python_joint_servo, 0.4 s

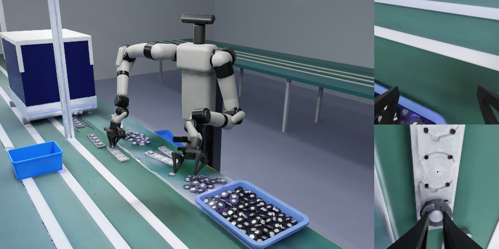R joints -7 89 -52 -119 6 35 -13, 294 -389 31, 18 -11 -98, 90 -38 20, 16. L joints 3 17 3 -120 3 66 -3, 590 282 185, 73 13 -67, -2 -98 -20, 89. Torso joints 680. Base. Camera 1628 960 825, -79 -51 -34, -54 84 0
right.servo_j([-0.118, 1.553, -0.902, -2.079, 0.108, 0.607, -0.226])
right.gripper.move(0.016)
left.servo_j([0.054, 0.302, 0.055, -2.101, 0.045, 1.150, -0.046])
left.gripper.move(0.089)
torso.move(0.680)
base.move(0.000, 0.000, 0.000)

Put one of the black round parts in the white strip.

right.servo_j([-0.118, 1.552, -0.902, -2.079, 0.117, 0.609, -0.226])
right.gripper.move(0.047)
